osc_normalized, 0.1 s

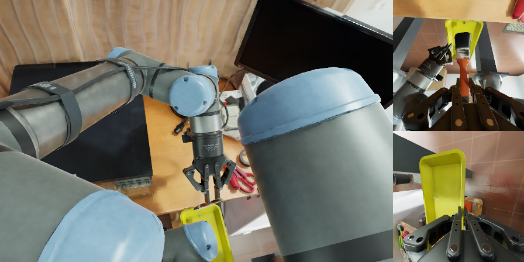R 134 -83 -11, 1 -45 -89, -2 89 -45, 6. L 234 -147 186, -77 0 -64, 5 -100 -6, 22. Camera 72 6 851, 46 -20 -86, -21 -97 11

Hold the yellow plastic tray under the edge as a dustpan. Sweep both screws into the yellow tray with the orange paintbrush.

[-0.004, 0.002, 0.053, -0.002, -0.003, 0.009, 0.99, 0.100, 0.019, 0.068, 0.009, 0.017, 0.003, 1.00]
